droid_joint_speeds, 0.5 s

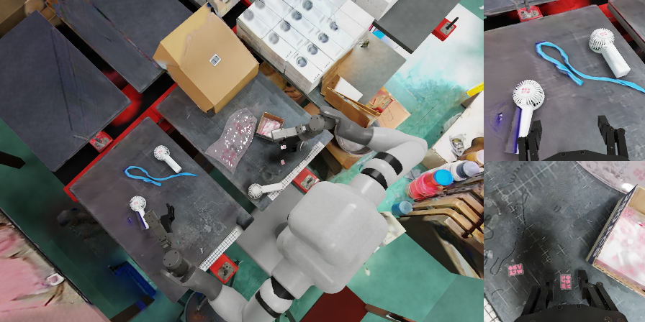R joints -22 47 -1 -125 -3 52 54, 293 -214 15, 27 39 -88, 82 -57 -1, 31. L joints 9 26 -18 -117 -11 57 -33, 462 319 107, 77 -24 -59, -29 -96 1, 72. Camera 177 160 1357, 15 -15 -98, -74 -68 0

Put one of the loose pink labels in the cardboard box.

[0.00, -0.01, -0.01, 0.01, -0.01, -0.01, -0.01, 0.61, 0.00, 0.00, 0.00, 0.00, 0.00, 0.00, 0.00, 0.00]
